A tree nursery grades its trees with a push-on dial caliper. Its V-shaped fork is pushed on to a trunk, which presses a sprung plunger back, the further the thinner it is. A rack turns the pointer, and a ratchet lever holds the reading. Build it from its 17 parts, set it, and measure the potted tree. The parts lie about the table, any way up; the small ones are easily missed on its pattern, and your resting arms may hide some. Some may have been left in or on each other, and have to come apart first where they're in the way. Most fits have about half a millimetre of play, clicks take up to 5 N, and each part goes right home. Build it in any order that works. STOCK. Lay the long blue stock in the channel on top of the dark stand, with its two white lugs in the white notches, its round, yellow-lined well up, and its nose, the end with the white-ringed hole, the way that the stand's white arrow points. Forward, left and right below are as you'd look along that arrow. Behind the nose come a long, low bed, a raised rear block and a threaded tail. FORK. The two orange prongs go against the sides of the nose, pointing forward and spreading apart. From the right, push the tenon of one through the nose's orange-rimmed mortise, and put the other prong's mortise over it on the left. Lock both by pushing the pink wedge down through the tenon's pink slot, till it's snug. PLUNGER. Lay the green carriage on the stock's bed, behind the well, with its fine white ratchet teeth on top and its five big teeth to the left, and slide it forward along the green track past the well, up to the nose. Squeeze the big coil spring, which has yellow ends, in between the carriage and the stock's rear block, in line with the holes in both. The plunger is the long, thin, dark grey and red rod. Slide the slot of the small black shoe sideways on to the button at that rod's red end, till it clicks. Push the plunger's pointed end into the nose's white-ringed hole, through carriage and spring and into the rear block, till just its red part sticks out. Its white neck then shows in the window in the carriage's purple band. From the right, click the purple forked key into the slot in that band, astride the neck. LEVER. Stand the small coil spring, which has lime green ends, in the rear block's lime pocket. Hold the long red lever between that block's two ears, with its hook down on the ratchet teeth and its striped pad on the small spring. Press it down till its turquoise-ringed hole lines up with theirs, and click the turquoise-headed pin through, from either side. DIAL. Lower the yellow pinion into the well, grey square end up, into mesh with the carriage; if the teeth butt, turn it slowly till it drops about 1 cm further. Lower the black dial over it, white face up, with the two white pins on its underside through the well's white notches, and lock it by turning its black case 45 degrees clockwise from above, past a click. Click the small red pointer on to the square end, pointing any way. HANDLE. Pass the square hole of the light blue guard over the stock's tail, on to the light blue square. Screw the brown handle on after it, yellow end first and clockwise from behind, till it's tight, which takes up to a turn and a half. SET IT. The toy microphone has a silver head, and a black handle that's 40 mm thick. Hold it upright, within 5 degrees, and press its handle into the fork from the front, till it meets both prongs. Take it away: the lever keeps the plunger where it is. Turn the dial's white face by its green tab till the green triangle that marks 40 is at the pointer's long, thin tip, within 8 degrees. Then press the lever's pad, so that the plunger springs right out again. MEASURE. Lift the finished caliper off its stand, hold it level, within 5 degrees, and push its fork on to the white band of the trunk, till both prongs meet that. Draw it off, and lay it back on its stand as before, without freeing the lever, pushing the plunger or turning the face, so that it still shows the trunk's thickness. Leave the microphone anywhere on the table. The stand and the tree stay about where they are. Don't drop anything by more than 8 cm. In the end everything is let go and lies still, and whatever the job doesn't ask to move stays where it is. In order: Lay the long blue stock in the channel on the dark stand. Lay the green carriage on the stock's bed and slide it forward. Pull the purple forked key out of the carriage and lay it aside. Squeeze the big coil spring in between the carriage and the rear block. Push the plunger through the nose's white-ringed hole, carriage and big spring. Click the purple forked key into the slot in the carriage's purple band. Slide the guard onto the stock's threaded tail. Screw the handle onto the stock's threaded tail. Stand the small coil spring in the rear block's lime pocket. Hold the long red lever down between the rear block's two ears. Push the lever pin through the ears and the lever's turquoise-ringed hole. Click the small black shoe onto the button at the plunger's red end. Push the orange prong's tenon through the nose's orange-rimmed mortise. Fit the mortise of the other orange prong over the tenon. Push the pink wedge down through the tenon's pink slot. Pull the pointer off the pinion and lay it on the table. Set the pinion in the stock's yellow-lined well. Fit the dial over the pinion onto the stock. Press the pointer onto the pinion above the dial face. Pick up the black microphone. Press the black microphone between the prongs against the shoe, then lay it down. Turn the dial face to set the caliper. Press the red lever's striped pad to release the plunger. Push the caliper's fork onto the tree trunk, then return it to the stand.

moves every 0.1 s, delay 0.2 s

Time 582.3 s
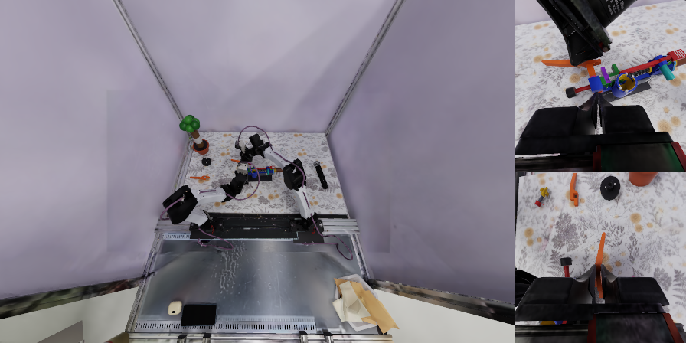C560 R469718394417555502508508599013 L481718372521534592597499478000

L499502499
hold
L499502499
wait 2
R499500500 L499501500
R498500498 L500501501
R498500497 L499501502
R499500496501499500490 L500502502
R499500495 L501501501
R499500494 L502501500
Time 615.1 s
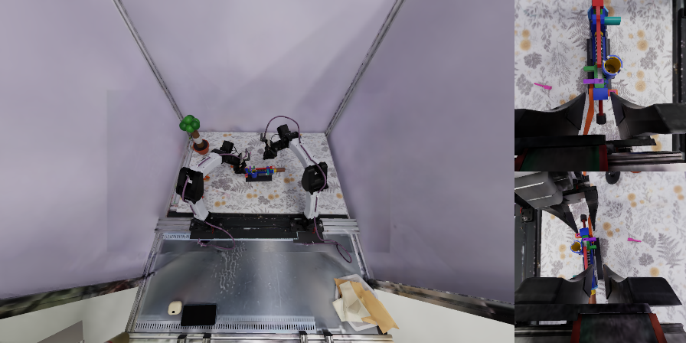C560 R508698389417556499506511599024 L482715378579561504506499400052

L501499497
L502499498
L502498499
L502498499
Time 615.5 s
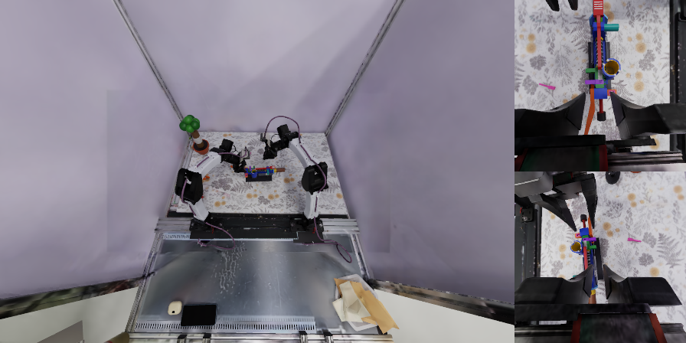C560 R508698389417556499506511599024 L482713378579561504506499400052

L502500500
L502502499
L502502499
L502503499
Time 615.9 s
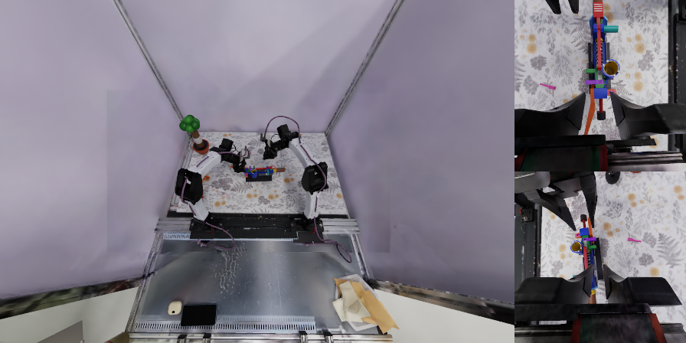C560 R508698389417556499506511599024 L482712378579561504506499400052

L501502500
hold
hold
hold
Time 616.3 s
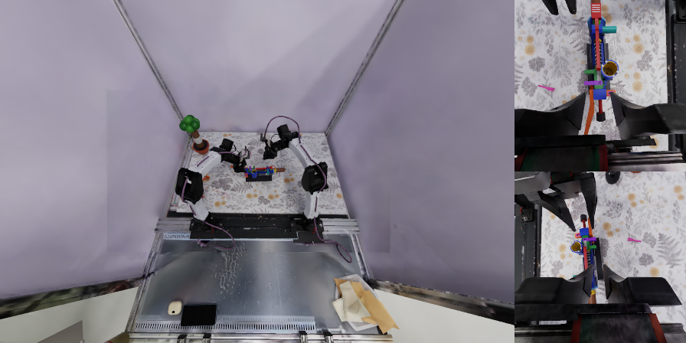C560 R508698389417556499506511599024 L483712377580560502504498400052

hold
L490502498500500505500
L481504495499500510500
L473506492498501514500
L467509491498501518500
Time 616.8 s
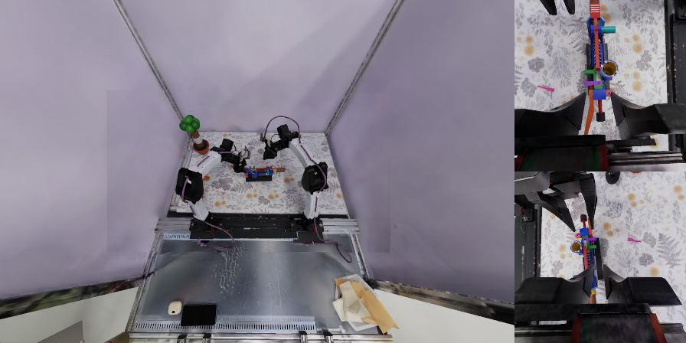C560 R508698389417556499506511599024 L483712377580560501503498400052

L456507493499501522500
L448504495500501526500
L457504496500500522500
L454503496500501523505
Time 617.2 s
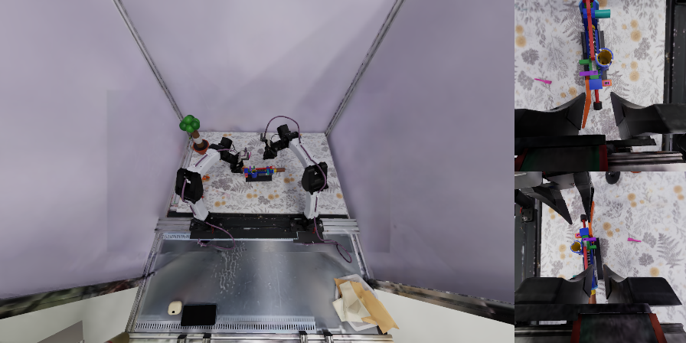C560 R508698389417556499506511599024 L476711375572570499500498400052

L450504494500501525505
L443502497501501529505
L438502498502501530500
L437505498502502532500
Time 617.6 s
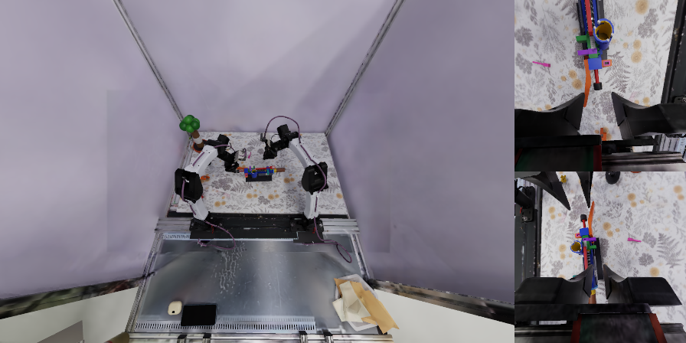C560 R508698389417556499506511599024 L466709376558581500498501400056

L436508497502502532500
L436510498502502533500
L435511499502501533500
L435513499503501533500
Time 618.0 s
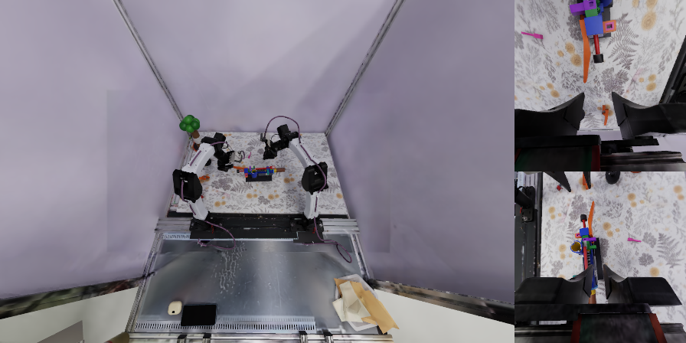C560 R508698389417556499506511599024 L451709377537593503495505400057

L434516498502501533500
L449514495501501526500
L449513497502501525500
L449513499504501526500
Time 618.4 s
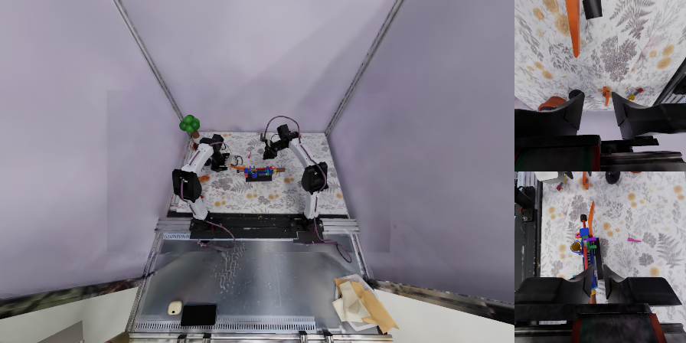C560 R508698389417556499506511599024 L437713377513599504492505400057

L455511498503500522500
L452510497504500523500
L452508498505500524500
L458507497504500521500
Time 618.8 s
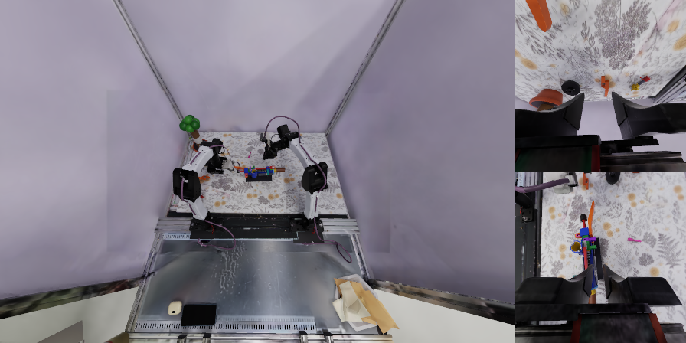C560 R508698389417556499506511599024 L427718377495600504489503401057

L461508496503500520500
L465507498504500518500
L469508496503500516500
L473508494502500513500
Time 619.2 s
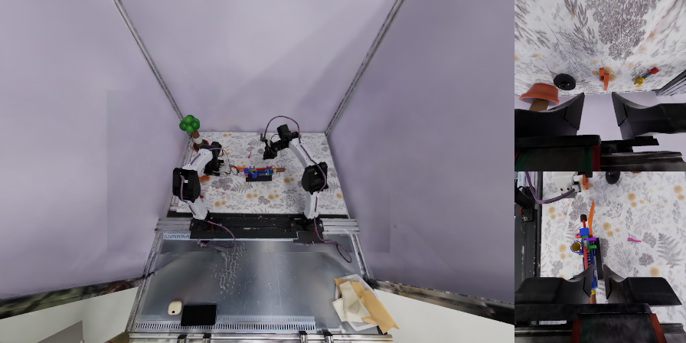C560 R508698389417556499506511599024 L418723377482598506488503401057

L478506495502499510500
L480507493501499508500
L482506492500499508500
L483506491499499507500
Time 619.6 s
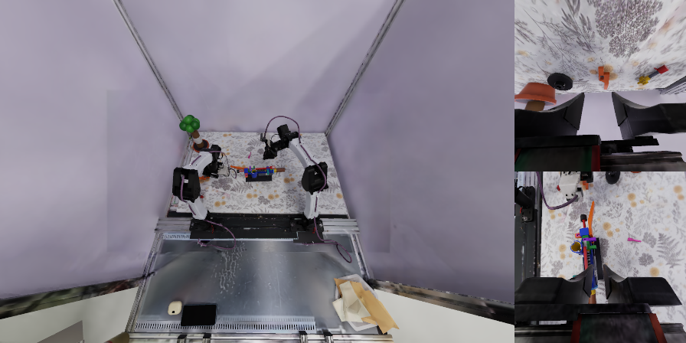C560 R508698389417556499506511599024 L414727377476597507487504401057

L484506491499499507500
L483507490498498507500
L483507489498498507500
L485505490498499507500
